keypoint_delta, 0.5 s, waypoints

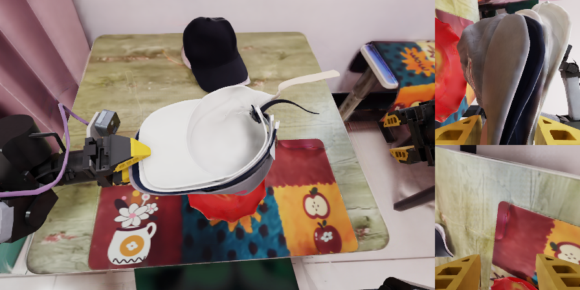R 350 370 249, -10 89 45, 22 46 -86, 40. L -122 380 205, 97 8 23, 9 -100 -4, 35. Camera 556, 2 85 52, 100 -2 0

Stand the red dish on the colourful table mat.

R500500500500502496498497504 L501516495499542496505472488
